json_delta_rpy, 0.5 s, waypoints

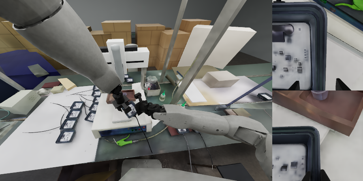R 477 64 309, 59 50 -64, 60 -79 -6, 10. L 443 156 319, -8 -12 -99, -60 80 -5, 38. Base. Camera 157 60 818, 69 1 -73, 0 -100 -1

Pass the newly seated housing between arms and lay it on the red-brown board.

{"right": {"position": {"x": 1.3, "y": 0.3, "z": 1.4}, "rotation": {"roll": 0.2, "pitch": -0.2, "yaw": -0.1}, "grip": 0.00}, "left": {"position": {"x": 1.7, "y": 2.4, "z": 44.0}, "rotation": {"roll": -0.2, "pitch": -0.7, "yaw": -0.4}, "grip": 0.44}}
